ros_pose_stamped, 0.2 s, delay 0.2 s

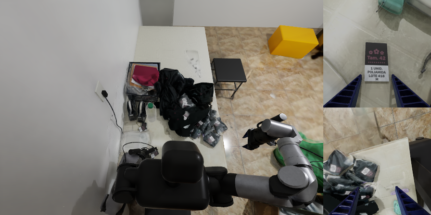R 235 -480 315, 0 0 -100, -97 26 0, 60. L 176 139 14, 25 -43 -87, -87 -50 0, 52. Camera 8 45 1252, 44 2 -90, 3 -100 0
right_pose: {position: {x: 0.2349, y: -0.4798, z: 0.3146}, orientation: {x: 0.609, y: -0.793, z: -0.001, w: 0.000}}
right_gripper: {position: 0.0598}
left_pose: {position: {x: 0.1763, y: 0.1390, z: 0.0141}, orientation: {x: 0.837, y: -0.483, z: 0.223, w: 0.131}}
left_gripper: {position: 0.0523}

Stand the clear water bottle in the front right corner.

right_pose: {position: {x: 0.2349, y: -0.4799, z: 0.3146}, orientation: {x: 0.610, y: -0.793, z: -0.001, w: 0.000}}
right_gripper: {position: 0.0602}
left_pose: {position: {x: 0.2104, y: 0.1393, z: 0.0493}, orientation: {x: 0.856, y: -0.436, z: 0.252, w: 0.122}}
left_gripper: {position: 0.0564}
